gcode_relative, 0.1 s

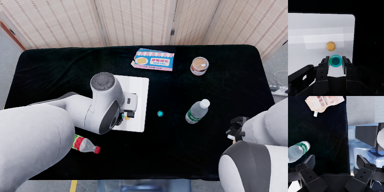R 327 -254 302, -3 0 -100, -100 2 3, 85. L 469 129 79, 0 -2 -100, -100 1 0, 27. Camera 240 -6 857, 39 4 -92, 8 -100 -1

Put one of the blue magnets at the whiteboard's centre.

T2 G91 G1 X13.7 Y-1.2 Z-3.3 A0.0 B0.0 C0.0 S0.2
